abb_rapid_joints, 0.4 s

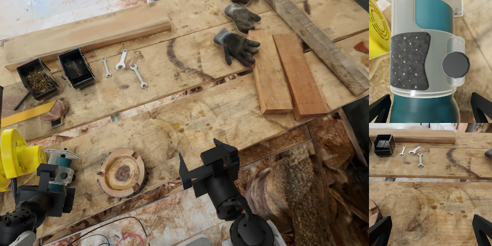R joints 31 -3 -3 126 -3 -27 1, 442 -251 217, 93 0 -37, 0 -100 1, 89. L joints 29 44 -68 -96 64 43 -41, 545 173 43, 54 4 -84, -41 -85 -32, 89. Camera 324 -163 678, 39 -17 -90, -39 -92 0
T_ROB_R: MoveAbsJ [31.3,-3.3,-3.4,126.4,-3.4,-26.8,1.2], vmax, fine, tool0;
T_ROB_R: g_MoveTo 89.0;
T_ROB_L: MoveAbsJ [29.1,44.0,-68.4,-96.0,64.1,42.6,-40.8], vmax, fine, tool0;
T_ROB_L: g_MoveTo 89.3;

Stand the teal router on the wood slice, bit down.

T_ROB_L: MoveAbsJ [29.7,43.9,-68.7,-95.1,64.0,41.7,-40.4], vmax, fine, tool0;
T_ROB_L: g_MoveTo 89.2;
